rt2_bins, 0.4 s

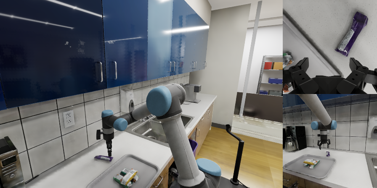R 614 76 105, 0 0 -100, 77 -64 0, 85. Camera -75 666 727, 56 -80 -23, -82 -57 0

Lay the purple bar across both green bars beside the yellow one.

0 150 122 119 128 129 107 0
